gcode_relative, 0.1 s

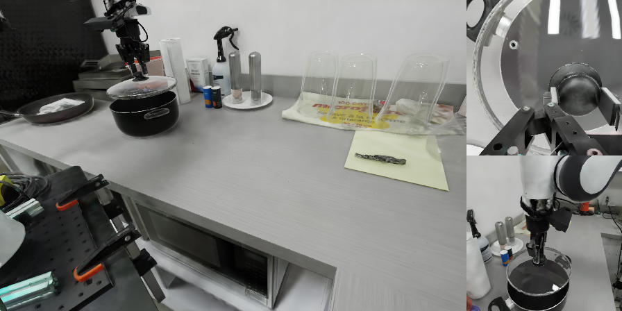R 475 411 205, -1 0 -100, -36 93 0, 46. Camera 184 -443 372, 52 66 -54, 75 -66 -8

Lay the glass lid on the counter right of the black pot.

G91 G1 X4.9 Y-23.9 Z2.4 A0.0 B0.0 C0.0 S6.3
